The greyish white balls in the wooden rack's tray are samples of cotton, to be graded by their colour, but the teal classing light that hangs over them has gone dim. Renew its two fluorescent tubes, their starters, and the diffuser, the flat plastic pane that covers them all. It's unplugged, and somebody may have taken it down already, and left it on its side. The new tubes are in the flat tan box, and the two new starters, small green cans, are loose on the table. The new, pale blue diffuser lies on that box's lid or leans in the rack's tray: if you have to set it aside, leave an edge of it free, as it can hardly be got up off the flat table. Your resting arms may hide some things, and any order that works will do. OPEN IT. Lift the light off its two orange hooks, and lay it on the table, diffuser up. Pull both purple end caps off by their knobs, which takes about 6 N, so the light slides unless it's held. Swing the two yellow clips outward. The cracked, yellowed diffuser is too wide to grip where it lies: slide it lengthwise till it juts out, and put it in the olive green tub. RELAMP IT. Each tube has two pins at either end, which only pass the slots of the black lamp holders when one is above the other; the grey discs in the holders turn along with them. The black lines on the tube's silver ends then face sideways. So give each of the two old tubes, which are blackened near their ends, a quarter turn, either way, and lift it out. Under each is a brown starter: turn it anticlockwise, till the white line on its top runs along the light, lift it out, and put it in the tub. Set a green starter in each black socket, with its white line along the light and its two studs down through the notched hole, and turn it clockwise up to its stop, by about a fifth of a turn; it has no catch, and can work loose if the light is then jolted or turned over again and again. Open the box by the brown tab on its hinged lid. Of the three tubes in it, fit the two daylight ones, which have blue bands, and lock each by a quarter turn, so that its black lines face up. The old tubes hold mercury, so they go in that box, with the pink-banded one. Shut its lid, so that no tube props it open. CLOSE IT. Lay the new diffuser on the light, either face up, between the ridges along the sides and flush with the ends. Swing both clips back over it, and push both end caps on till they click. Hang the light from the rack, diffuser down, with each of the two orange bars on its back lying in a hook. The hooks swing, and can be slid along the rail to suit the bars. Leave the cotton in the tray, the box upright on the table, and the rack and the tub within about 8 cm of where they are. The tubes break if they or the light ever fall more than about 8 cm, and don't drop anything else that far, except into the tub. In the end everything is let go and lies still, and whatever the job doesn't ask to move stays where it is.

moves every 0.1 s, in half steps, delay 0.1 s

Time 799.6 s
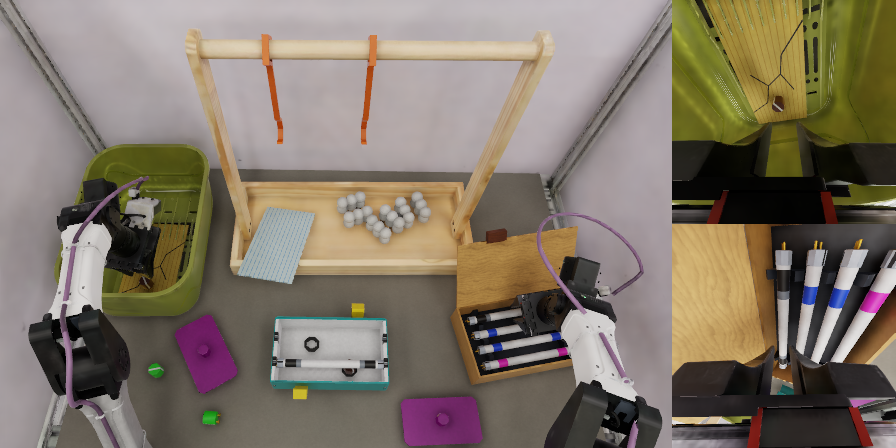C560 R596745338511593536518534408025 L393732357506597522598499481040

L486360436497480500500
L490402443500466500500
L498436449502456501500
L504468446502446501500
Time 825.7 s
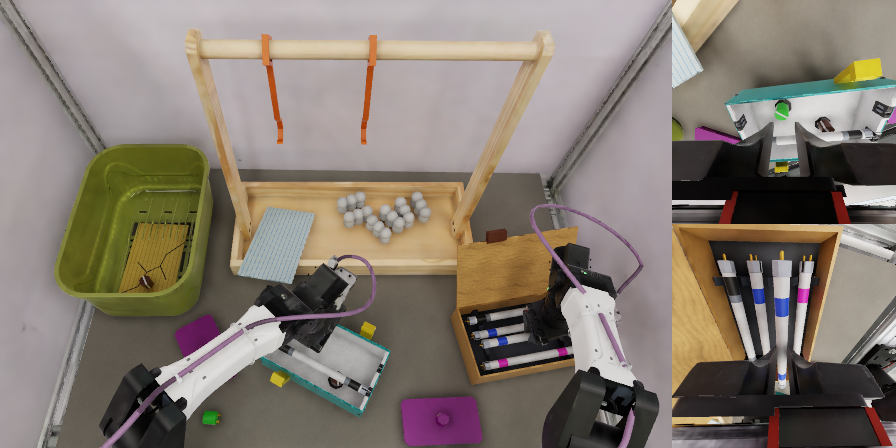C560 R600742324525597500518495402015 L487738323518594528584500446034

L500512513504462495500
L500516510504464495500
L499518504501474498500
L498518499500484500500
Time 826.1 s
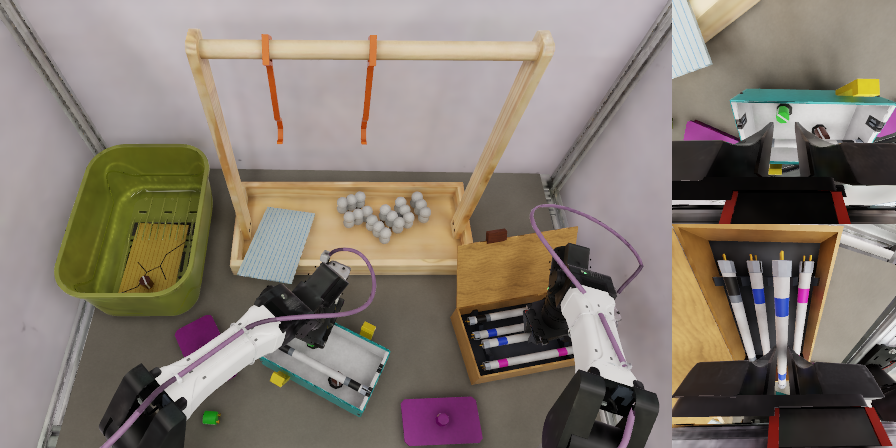C560 R600742324525597500518495402015 L488738325516593533591499459034

L498516496499492502500
L499516494
L501528498502498501500
L506540502503500500500
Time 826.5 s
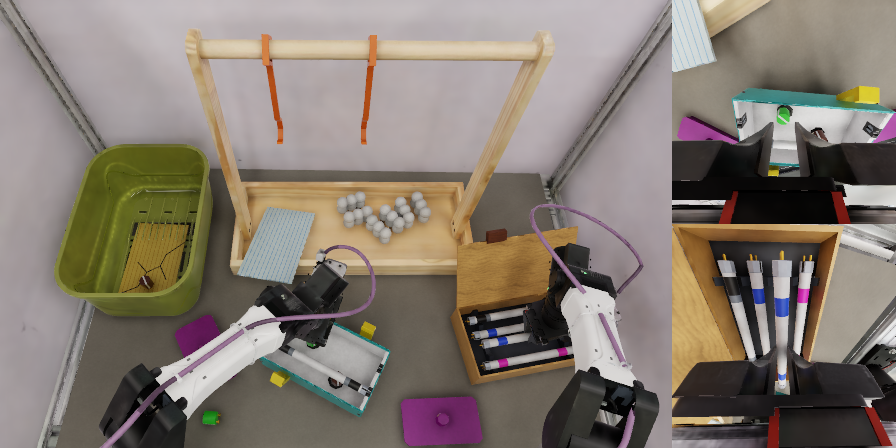C560 R600742324525597500518495402015 L488738326515593535593499464034

L503550497499500502500
L502552494497502503500
L502542494
L501536493
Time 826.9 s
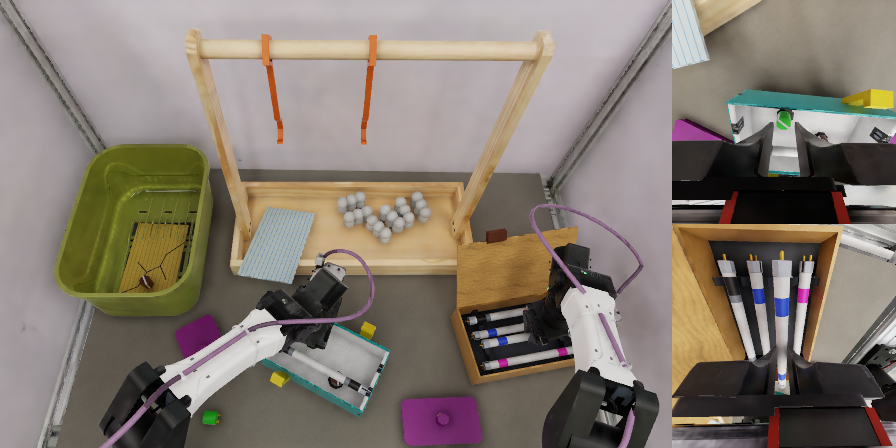C560 R600742324525597500518495402016 L487743326515592535593499464034

L501526496
L501520496
L501520496
L501520493
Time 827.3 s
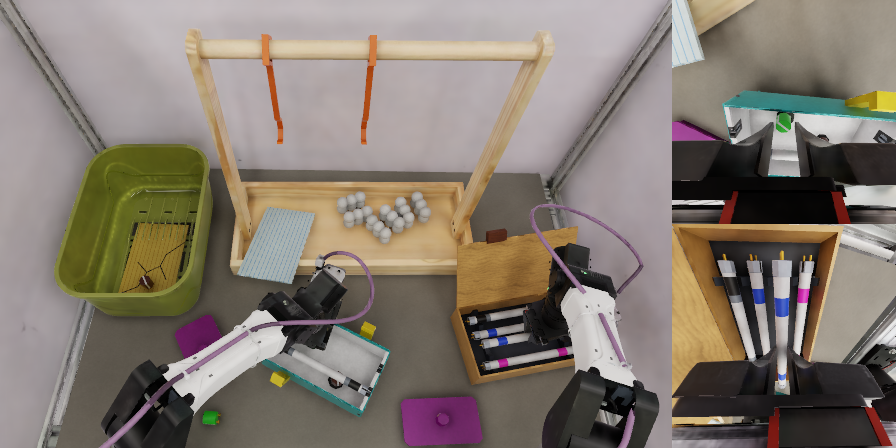C560 R600742324525597500518495402016 L487744326515592535593499464034

L499520494497502503466
L499514494497502503466
L500506497499500502478
L500506497499500502478
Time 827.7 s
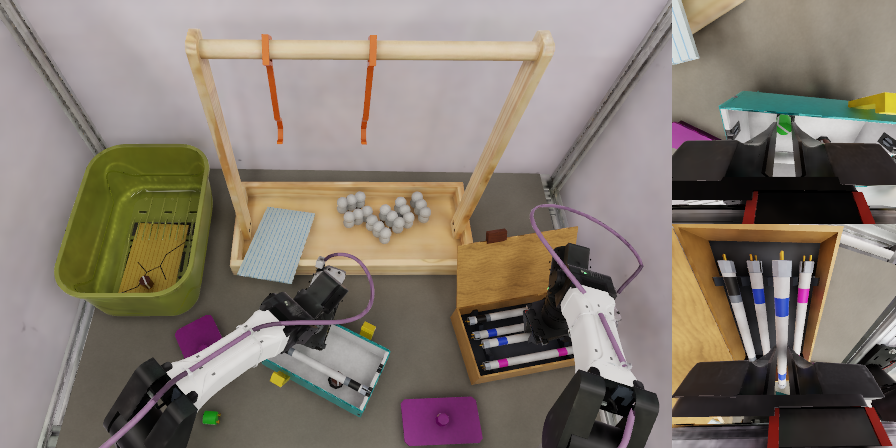C560 R600742324525597500518495402016 L487746326514593535593499464023

L498506499499500502478
L501508498499518502490
L503510500500534503490
L507510498500550503490
L509510495499560502490
L509510492500568500490
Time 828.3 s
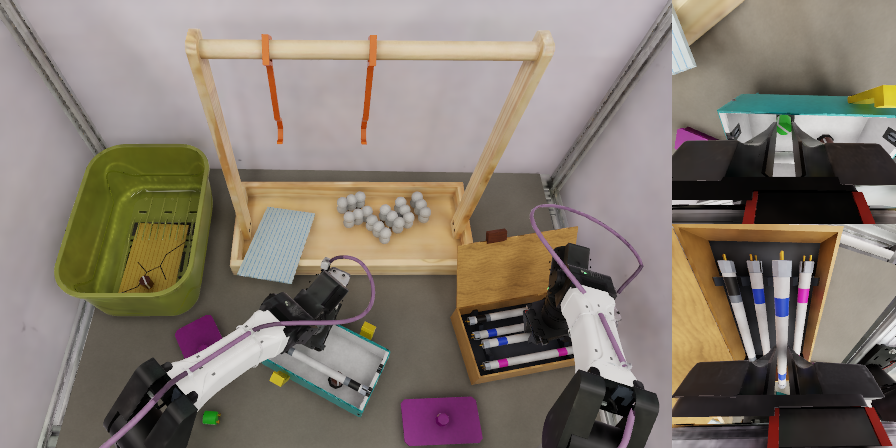C560 R600742324525597500518495402016 L488746326517593534589501455023

L505512488497574500490
L502512486497578503490
L498512480496580505490
L493512484493566505490
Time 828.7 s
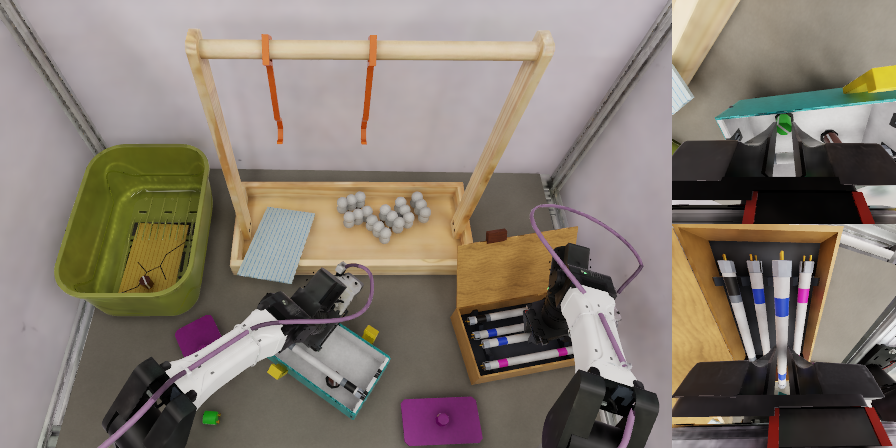C560 R600742324525597500518495402016 L490746326526592530573501431023

L490512487493554505490
L487512487492536504490
L487512487492524504490
L486512488492514504490
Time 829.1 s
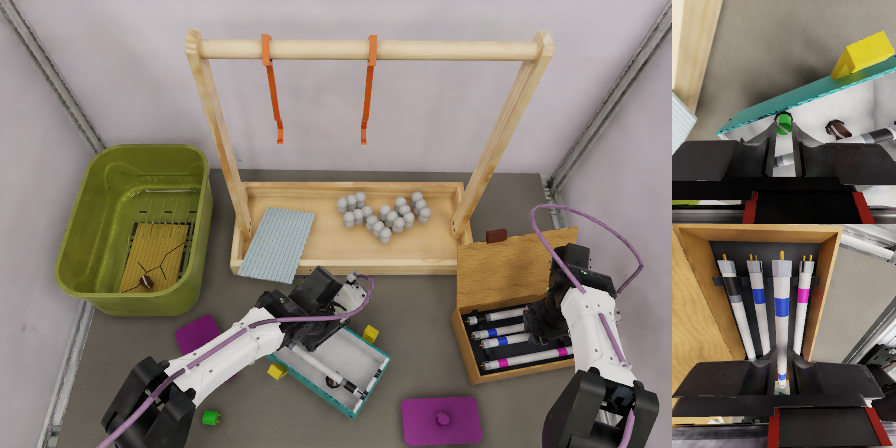C560 R600742324525597500518495402016 L491745326532592524555502417023

L486512488493510505490
L486512488493508505490
L486512488493508505490
L486512488491508505514
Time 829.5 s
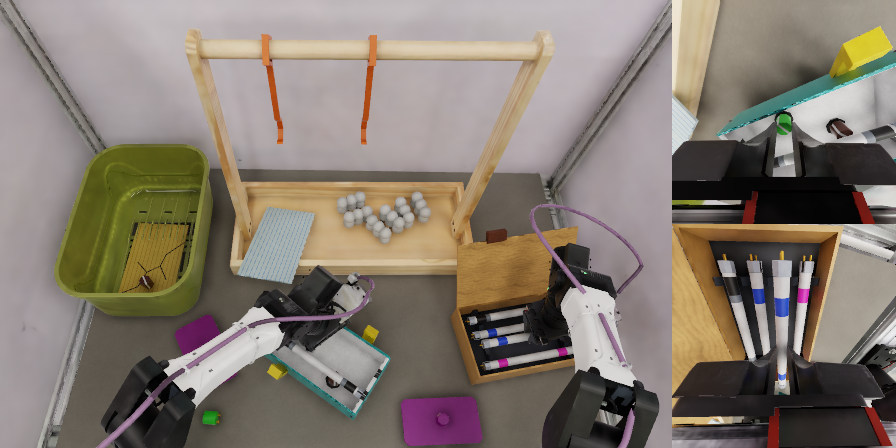C560 R600742324525597500518495402016 L491745326533592523554502416023

L486512488491506505512
L486512488492506504511
L489504491493504502500
L497492495
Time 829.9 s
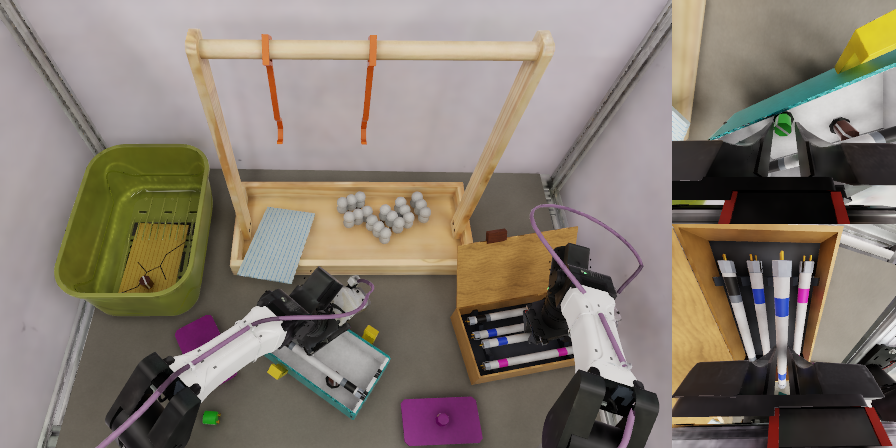C560 R600742324525597500518495402016 L489749325530593520552501415034

L503486497
L504470495
L501452493497502497500
L503436497500502497500
